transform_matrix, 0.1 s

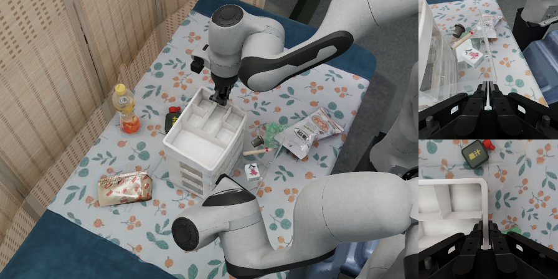R 527 -106 236, 1 -1 -100, -12 -99 1, 8. L 372 141 194, -17 -66 -74, -96 28 -3, 4. Camera 264 610 1327, 20 -46 -87, -92 -39 0
right matrix: 0.993 -0.119 0.006 0.527 -0.119 -0.993 -0.007 -0.106 0.007 0.006 -1.000 0.236; gripper: 0.008
left matrix: -0.222 -0.960 -0.170 0.372 -0.701 0.278 -0.656 0.141 0.677 -0.027 -0.735 0.194; gripper: 0.004

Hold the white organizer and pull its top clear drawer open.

right gripper: 0.028
left matrix: -0.346 -0.927 -0.144 0.379 -0.750 0.365 -0.551 0.121 0.564 -0.083 -0.822 0.224; gripper: 0.015
